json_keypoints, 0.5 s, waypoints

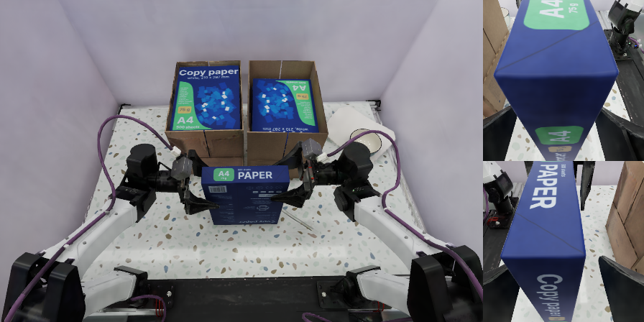R 241 -73 243, -1 100 0, 100 1 0, 86. L 235 78 212, 0 -100 -9, -100 0 1, 86. Camera -80 -1 851, 54 1 -84, 0 -100 -2
{"right": {"points": [242.1, -193.3, 243.2, 187.6, -73.9, 242.5, 293.7, -72.6, 243.0]}, "left": {"points": [234.7, 197.8, 223.2, 181.9, 78.2, 212.5, 288.0, 78.5, 211.5]}}

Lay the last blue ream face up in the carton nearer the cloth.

{"right": {"points": [239.6, -193.9, 241.2, 183.7, -75.1, 241.4, 290.4, -72.8, 239.5]}, "left": {"points": [234.9, 197.7, 224.3, 181.5, 78.3, 212.9, 288.3, 78.3, 211.8]}}
